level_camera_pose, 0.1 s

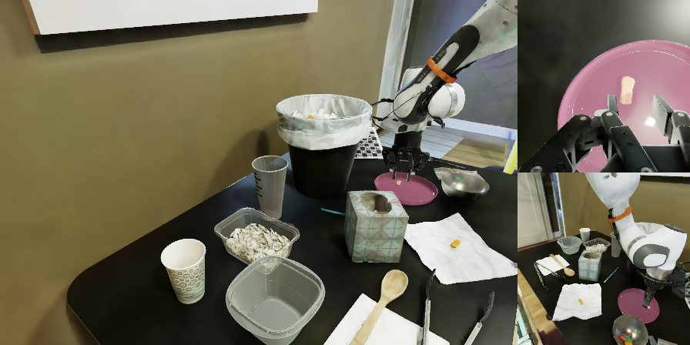R 448 506 900, 1 100 -2, 91 -2 -42, 40. Camera 543, -2 46 89, 100 4 0
R612626475501600498591498458040

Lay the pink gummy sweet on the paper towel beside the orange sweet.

R611631478500600500590500457040
